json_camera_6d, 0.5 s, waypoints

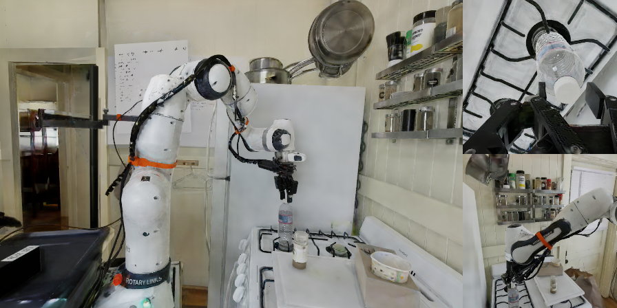R 240 197 999, 7 99 12, -38 -9 92, 46. Camera 456, 5 -100 -8
{"arm": {"position": [0.240, 0.197, 0.999], "rotation": [-0.922, 0.112, -0.371, -0.381, -0.087, 0.921], "gripper": 0.046}}

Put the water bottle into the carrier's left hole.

{"arm": {"position": [0.238, 0.200, 1.000], "rotation": [-0.920, 0.128, -0.369, -0.382, -0.092, 0.920], "gripper": 0.000}}
